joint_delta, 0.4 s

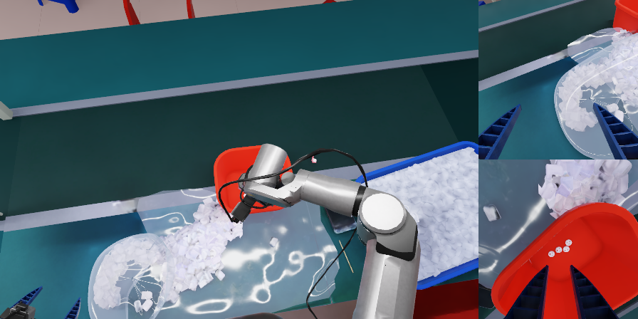R joints -89 -50 83 -86 95 -68 12, 465 -137 141, 14 4 -99, 69 71 12, 29. L joints 31 25 56 -124 -88 -77 -35, 251 418 207, 76 -31 -57, -40 -92 -4, 102. Camera 142 -36 1115, 42 -7 -90, -16 -99 0

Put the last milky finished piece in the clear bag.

R471363479294456446529501 L500500500500500500500501
